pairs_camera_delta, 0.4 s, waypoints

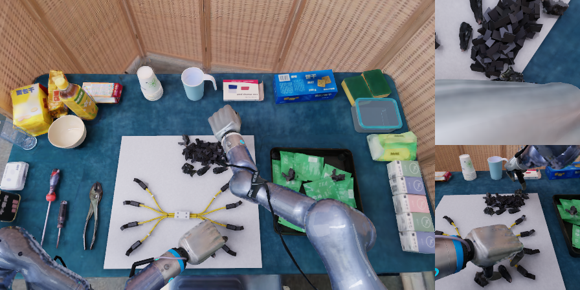R 31 -37 836, 0 37 93, -51 -80 32, 67, tips -27 79 131, -38 137 140, -48 81 99, -53 75 77, -67 75 62. L -21 296 737, 17 56 81, 80 -56 22, 31, tips -1 88 123, 16 117 146, 21 86 90, 34 80 75, 51 84 68. Camera 840, 0 -37 -93

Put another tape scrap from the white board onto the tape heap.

R: position x=+62 y=+16 z=-13 rotation rx=-0.1 ry=+0.8 rz=+1.7 grip=-1 thumb thumb_x=+0 thumb_y=+0 thumb_z=+0 index index_x=+0 index_y=-1 index_z=+0 | L: position x=+0 y=+10 z=+24 rotation rx=+0.1 ry=+0.0 rz=-0.1 grip=-2 thumb thumb_x=+0 thumb_y=+0 thumb_z=+0 index index_x=+0 index_y=+0 index_z=+0
